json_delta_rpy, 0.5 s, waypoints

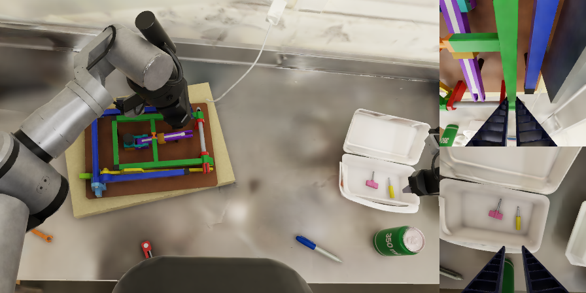R 327 -562 103, 13 1 -99, 6 -100 -1, 27. L 491 -26 94, 5 -35 -94, 99 15 -1, 12. Camera 142 10 878, 32 -13 -94, 1 -99 14

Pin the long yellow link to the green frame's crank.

{"right": {"position": {"x": 2.6, "y": -12.1, "z": -82.0}, "rotation": {"roll": -0.1, "pitch": -1.4, "yaw": -1.2}, "grip": 0.28}, "left": {"position": {"x": -0.1, "y": 0.0, "z": 0.0}, "rotation": {"roll": 0.0, "pitch": -0.1, "yaw": -0.1}, "grip": 0.00}}
